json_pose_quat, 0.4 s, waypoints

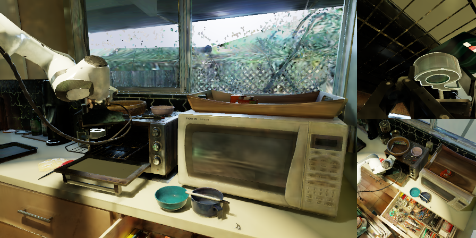R 646 130 214, 36 47 -81, -80 60 0, 64. Camera 25 -605 436, 86 48 -19, 48 -88 -1
{"arm": {"position": [0.646, 0.130, 0.214], "rotation": [0.279, -0.426, 0.850, 0.138], "gripper": 0.064}}

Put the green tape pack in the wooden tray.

{"arm": {"position": [0.642, -0.012, 0.296], "rotation": [0.315, -0.285, 0.902, 0.081], "gripper": 0.023}}
